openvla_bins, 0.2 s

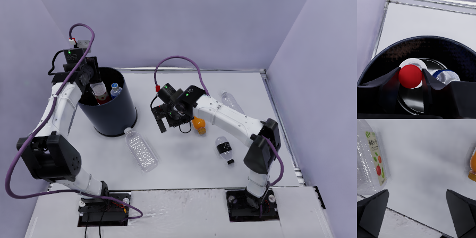R -24 26 779, -27 20 94, 87 -37 33, 87. L -369 -185 799, -21 -41 89, 98 -14 16, 31. Camera 856, 1 -52 -85

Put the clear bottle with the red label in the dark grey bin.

98 158 126 126 127 116 255 126 130 135 127 128 126 0
